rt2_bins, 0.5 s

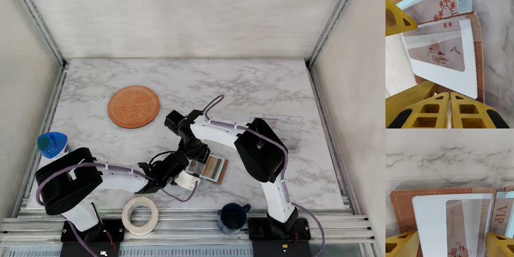R 254 -24 16, 1 -4 -100, -37 -93 4, 57. L 230 19 18, 59 -35 -73, -60 43 -68, 0. Camera -164 -6 944, 51 -2 -86, -1 -100 1

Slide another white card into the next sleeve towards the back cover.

0 128 128 132 129 127 128 65 128 128 128 128 128 128 255
